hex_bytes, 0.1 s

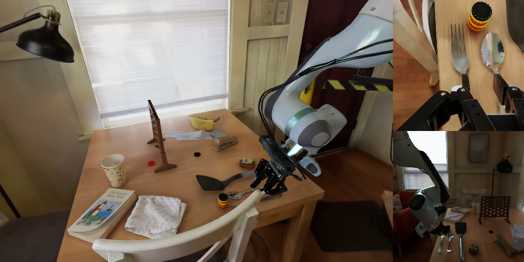R 178 528 540, -59 81 0, -21 -15 96, 36. Camera 584, -3 47 88, 100 6 0

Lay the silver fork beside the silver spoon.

8337DA7297F87FE7FF1D5
